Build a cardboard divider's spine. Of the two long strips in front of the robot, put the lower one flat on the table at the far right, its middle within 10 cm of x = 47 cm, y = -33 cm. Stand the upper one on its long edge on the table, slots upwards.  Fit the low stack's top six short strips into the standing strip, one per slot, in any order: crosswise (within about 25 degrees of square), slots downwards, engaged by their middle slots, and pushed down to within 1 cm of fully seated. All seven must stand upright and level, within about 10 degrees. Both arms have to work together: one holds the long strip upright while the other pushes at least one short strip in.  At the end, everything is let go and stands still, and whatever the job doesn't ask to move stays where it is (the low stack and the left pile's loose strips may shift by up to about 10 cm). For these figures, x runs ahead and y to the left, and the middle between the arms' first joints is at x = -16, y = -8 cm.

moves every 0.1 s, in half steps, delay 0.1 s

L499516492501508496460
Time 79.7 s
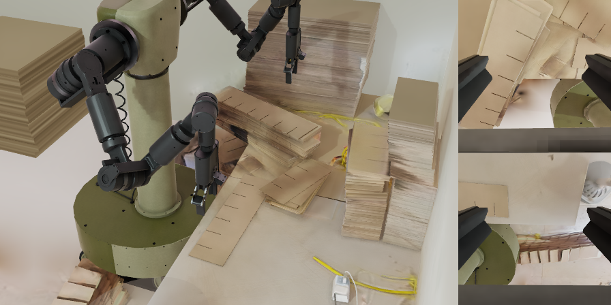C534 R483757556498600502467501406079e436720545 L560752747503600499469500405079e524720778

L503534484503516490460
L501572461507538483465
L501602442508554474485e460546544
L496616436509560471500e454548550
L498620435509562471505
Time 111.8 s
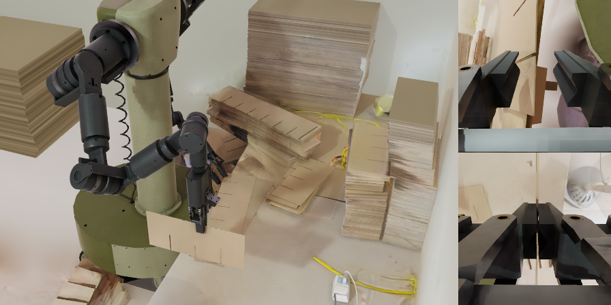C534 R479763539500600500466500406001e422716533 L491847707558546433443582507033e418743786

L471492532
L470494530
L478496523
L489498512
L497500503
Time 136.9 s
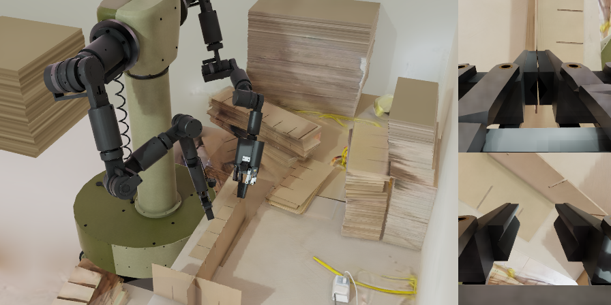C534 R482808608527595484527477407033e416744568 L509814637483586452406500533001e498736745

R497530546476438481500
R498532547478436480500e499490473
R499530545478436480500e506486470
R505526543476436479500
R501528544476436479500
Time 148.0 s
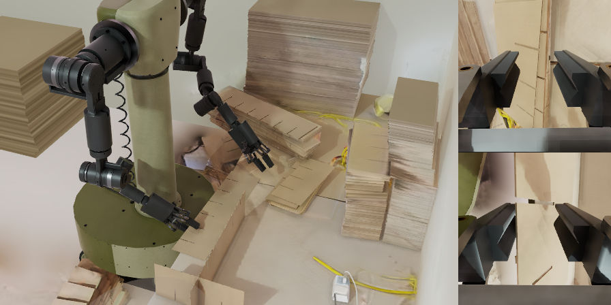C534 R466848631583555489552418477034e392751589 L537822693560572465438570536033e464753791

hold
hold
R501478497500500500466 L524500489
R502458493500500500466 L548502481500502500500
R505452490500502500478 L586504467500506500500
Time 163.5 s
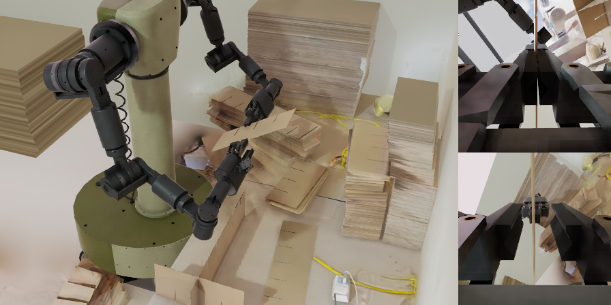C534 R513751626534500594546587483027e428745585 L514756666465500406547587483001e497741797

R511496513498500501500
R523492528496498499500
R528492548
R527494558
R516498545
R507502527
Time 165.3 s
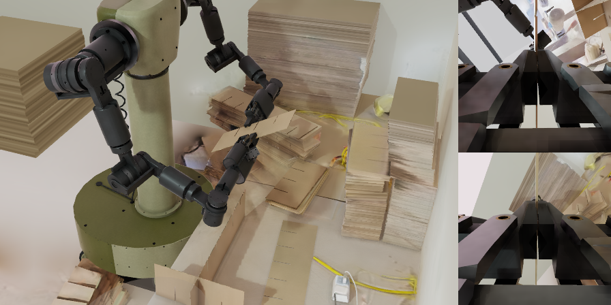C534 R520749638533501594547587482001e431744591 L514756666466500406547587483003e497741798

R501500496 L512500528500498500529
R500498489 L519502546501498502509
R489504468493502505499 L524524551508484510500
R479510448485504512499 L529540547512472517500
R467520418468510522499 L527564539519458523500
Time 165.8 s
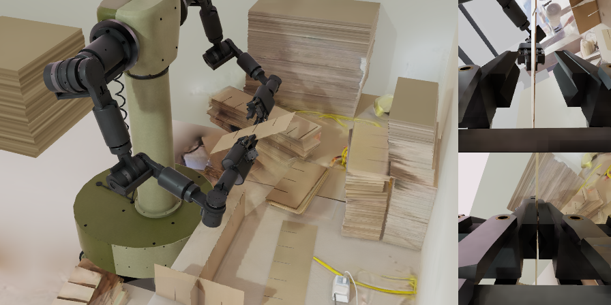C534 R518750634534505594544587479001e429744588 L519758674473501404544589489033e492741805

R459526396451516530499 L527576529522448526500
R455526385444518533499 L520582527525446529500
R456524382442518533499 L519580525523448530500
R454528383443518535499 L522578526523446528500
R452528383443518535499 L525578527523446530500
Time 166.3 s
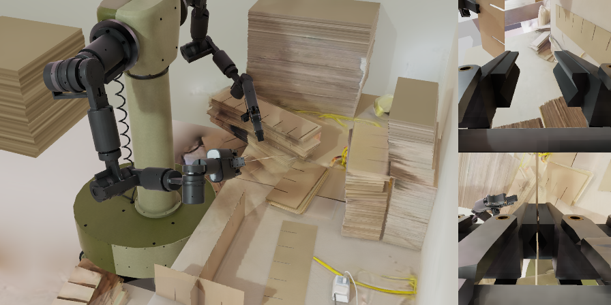C534 R506757603537560571508574433001e424743570 L528780683522523405513596526033e469743818

R451526381443516535499 L527576529523446530500e486496514
R451526381444516535499 L531572527523446528500
R451524381444518535499 L528572526523446528500
R451522380443518537499 L528574524523446528500
R455524386447518536499 L524576525523446530500
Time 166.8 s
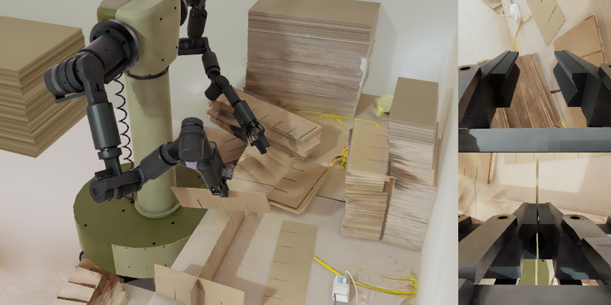C534 R494763576520593530479534408001e428734555 L534799690551549429473587541033e466744816

R457526392450518533499e514452457 L522578526523446530500
R470544432468510522499e491478469 L521574522519454525500
R484560466484502510499 L519568517514462521500e466526399
R492558488495500504499 L511554507508478512500e471514436
R497548497 L504540499501492504500
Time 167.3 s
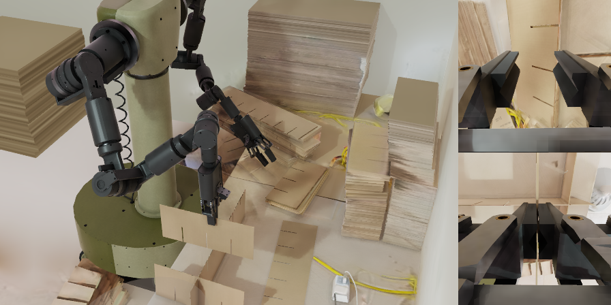C534 R486774558501600500466500406001e429727547 L539818695560571463439571537033e461753794

R498528501 L502522499
R498514501 L502510499
R500504500
hold
hold
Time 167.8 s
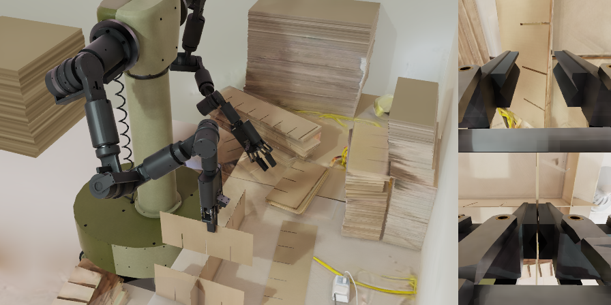C534 R486779558501600499466500406001e426729548 L540823695560572464438570536033e460753790

hold
R501506502 L524504485
R503514503 L546510469
R503524503 L582512443
R501530504500498500499 L609514425
R499540503 L611514424
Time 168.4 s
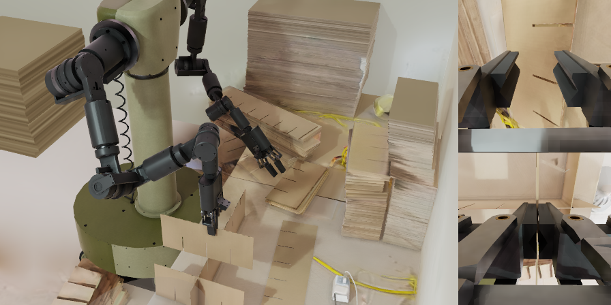C534 R486783557501600499466499406001e425730549 L552826687560572465438569536033e469753782

R498548501 L597520434
R496550501 L556522461
R496550501 L522520484e527490480
R498536501 L495522504e510498503
R500522500 L480522516503500501500
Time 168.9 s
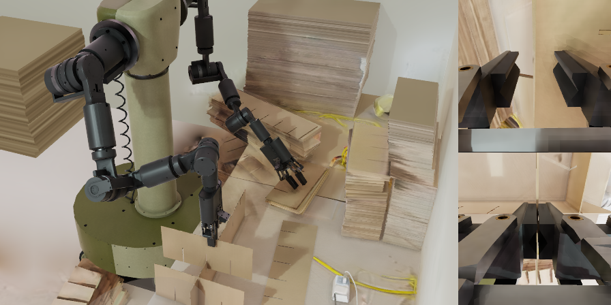C534 R486795557501600499467499406001e421734551 L568831676560571464438570535033e483750767

R500510500 L472518516
L468512511
L462508513
L457506517
L458504519
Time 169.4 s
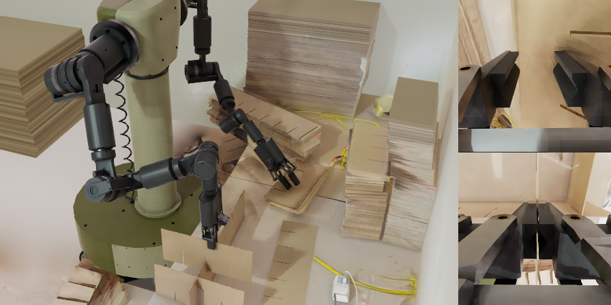C534 R486797557501600499467499406001e420735551 L561833679560571464438570535033e478751771

L456506520
L474486509
L492466501500502500500
L489472510497502497500
L475486524495500493500
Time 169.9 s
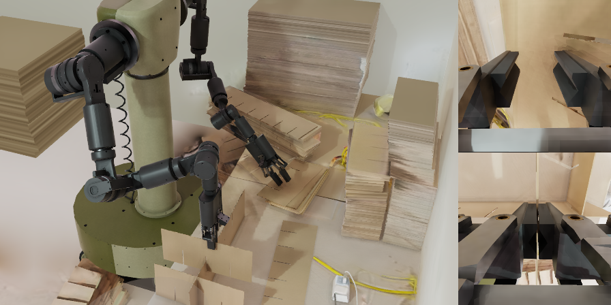C534 R486797557501600499467499406001e420735551 L554830682560571464438570535033e471753777

L442486551493500486500
L415480571488500479500
L415508571491502482500
L428528555495502485500
L461542529499502492500
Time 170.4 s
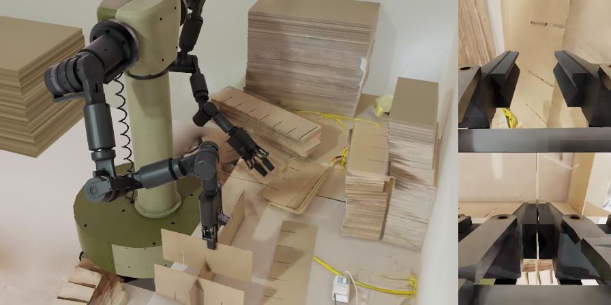C534 R486797557501600499467499406001e420735551 L537829696569559459448581528033e454753792

L487548505e520502495
L499530498e524504491
L501512497
L500504500
hold
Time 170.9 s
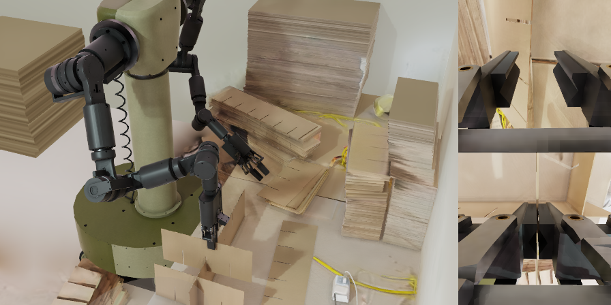C534 R486797557501600499467499406001e420735551 L534837699570558459450582528033e455753794

hold
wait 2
R501502502 L512504498499502498500
R501506502 L522508496500504500500
R499520504 L536508487500508500500
R499530504 L546508479500512500500
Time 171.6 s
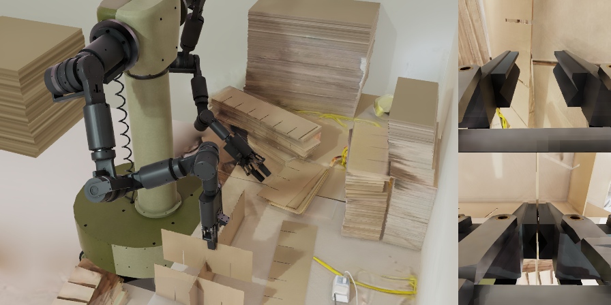C534 R486798558501600499467499406001e420735551 L537837697569557457451582529033e458753793

R499528503 L545504478501510497500
R500524500 L536504477499506498500
R500518500 L524504483
R500510500 L515502488
R500504500 L507500495
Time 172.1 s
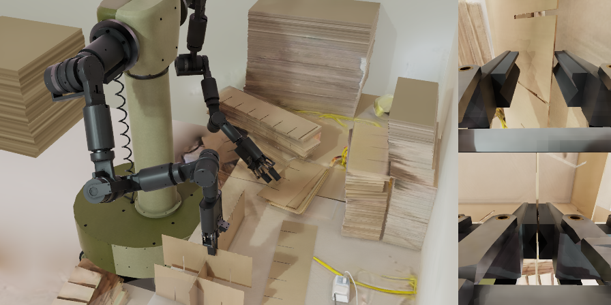C534 R486804558501600499467499406001e418736553 L546839693567557452453582532033e467753790

hold
hold
hold
R501514502 L498480501501500502466
R500526500 L499460503501500502466
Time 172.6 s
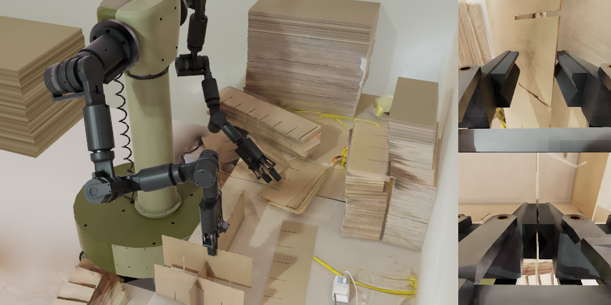C534 R486805558501600499467499406001e418737553 L546838692567557452454582533028e467753790

R498542501 L497452499499498503477
R500554500 L499450496501500502493
R498548501 L511448490498498501494
R500536500 L521448486498498501495
R500522500 L510458492
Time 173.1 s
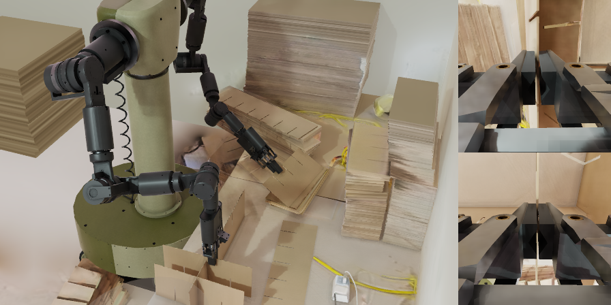C534 R486815558501600499467499406001e416739555 L548824690567557452453582532003e465752794

R501514502 L496472501
R501506502 L494486502
hold
hold
hold
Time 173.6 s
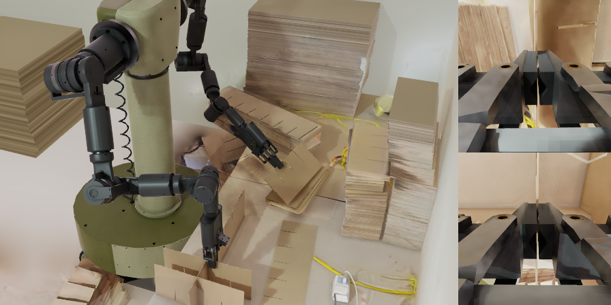C534 R486818558501600499467499406001e416739556 L549819689567557452453582532001e466752795

R500500500500498500529 L500480489
R499500498500500500529 L501462478
R503492497500500500525 L493430462497508497499
R507482495499500498507 L489406451495514493499
R506454498 L495408451490534484499e532486537
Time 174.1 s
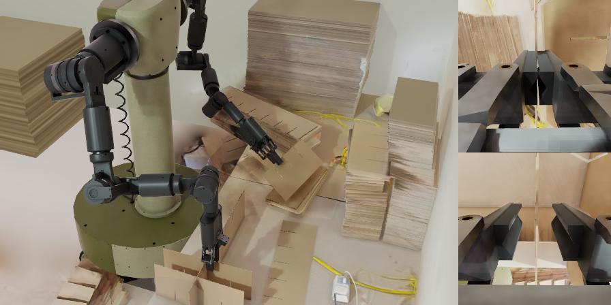C534 R486818558501600499468499405029e416739556 L547808684566555449456583534001e469751796

R503430501502500499500 L505416454486552478499e553472566
R509422524516494490500 L509426461486558473499
R515422548527490482500 L509428459486560471499
R525426570539488473500 L503430461487562471499
R535428585550486467500 L497426461486562471499
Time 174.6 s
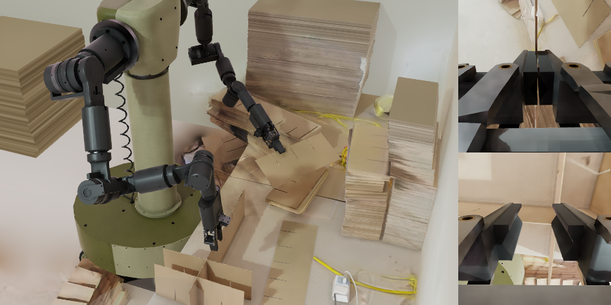C534 R489799566511598514473516405029e414738552 L547787671542534416493594535001e481745807

R537428591553484464500 L466426476481560471499
R537428593555484463500 L437428490475558473499
R537426593556486465500 L414432503474558473499
R537424591556486465500 L403434509474558473499
R537424591555484463500 L405434508476554475499
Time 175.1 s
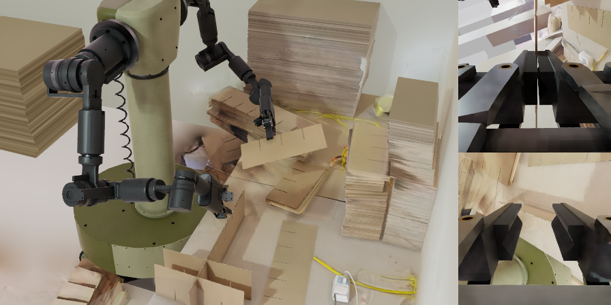C534 R499780589534572560500564423029e408742555 L532769668496510401534594509001e488744803

R537424591554484466500 L408438505477552476499
R537420593554484466500 L432454493486536484499
R538418595555484463500 L457466481493518492499
R536422589552484467500 L476484485497506497499
R535426585547486471500 L488498491
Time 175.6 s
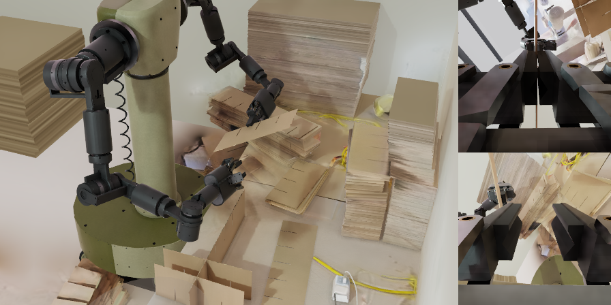C534 R508761613538522590535586464029e415746568 L516756666466500406547587483001e498741797

R527446565530492483500 L497502497
R518466545514496493500
R511486524
R504496511
hold
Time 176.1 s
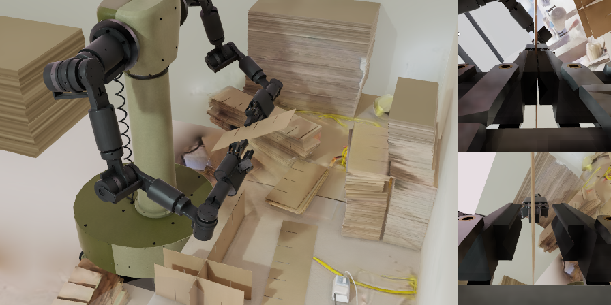C534 R514751626534500594547587483029e424745577 L514756666465499406547587482001e497741797

hold
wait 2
R511496513496498501500
R523492524
R528490543
R528494560497498499500
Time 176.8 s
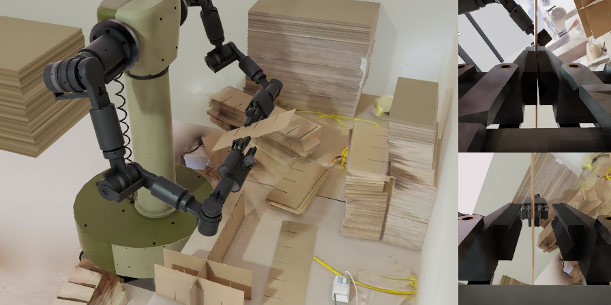C534 R517750630533502594547586482029e426744578 L514756666465499406547587482001e497741797

R517498547
R509498526
R504500511
hold
hold
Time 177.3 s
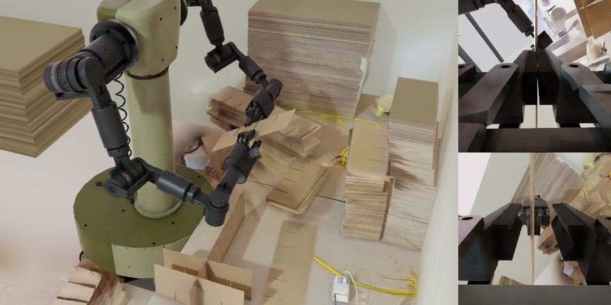C534 R520749638532503595547586481029e428744583 L514756666465499406547587482001e497741797

hold
R498500501500500500471
R498500501500500500471
R500500500500500500482
hold
hold
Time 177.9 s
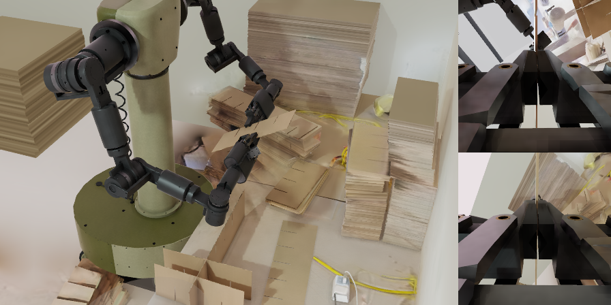C534 R520749638532502595547586482001e428744583 L515757666466500406547587483001e497741797

hold
R500502500 L501498504500500500534
L505498507500498500534
R498500494 L512500528500498500529
R497498491 L519502546501498502509
R491506474494504506499 L526522548507484508500
R482512455487506511499 L529542545514472516500
